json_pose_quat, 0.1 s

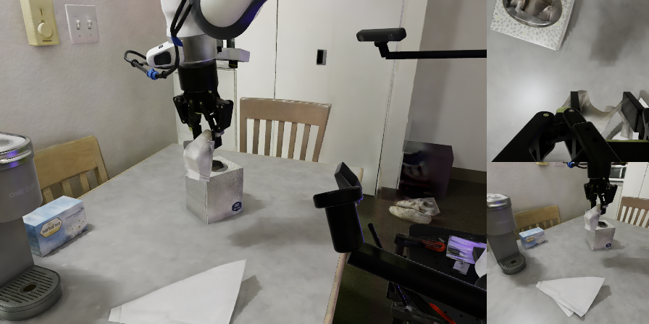R 609 23 247, -4 -13 -99, -97 25 1, 48. Camera 281 694 492, 32 -87 -37, -94 -35 0
{"arm": {"position": [0.609, 0.023, 0.247], "rotation": [0.058, 0.610, -0.790, 0.040], "gripper": 0.048}}

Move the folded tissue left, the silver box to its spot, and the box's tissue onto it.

{"arm": {"position": [0.590, 0.076, 0.217], "rotation": [-0.032, 0.638, -0.769, -0.026], "gripper": 0.008}}
